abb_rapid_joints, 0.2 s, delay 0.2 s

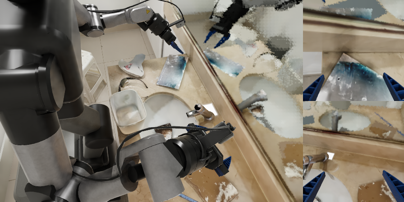R joints -1 -28 -25 -127 132 -71 77, 435 -324 210, 79 20 -58, 24 -97 -1, 101. L joints -24 33 1 -82 -127 -55 -89, 539 281 90, 67 -30 -68, -8 -94 33, 101. Camera 179 -461 740, 15 54 -83, 97 -25 1
T_ROB_R: MoveAbsJ [-1.1,-28.5,-24.7,-126.5,132.0,-71.2,76.7], vmax, fine, tool0;
T_ROB_R: g_MoveTo 101.0;
T_ROB_L: MoveAbsJ [-23.6,33.2,1.1,-81.8,-126.7,-55.3,-89.1], vmax, fine, tool0;
T_ROB_L: g_MoveTo 101.0;

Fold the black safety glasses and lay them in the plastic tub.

T_ROB_L: MoveAbsJ [-32.0,39.0,-6.0,-71.6,-130.1,-56.4,-99.9], vmax, fine, tool0;
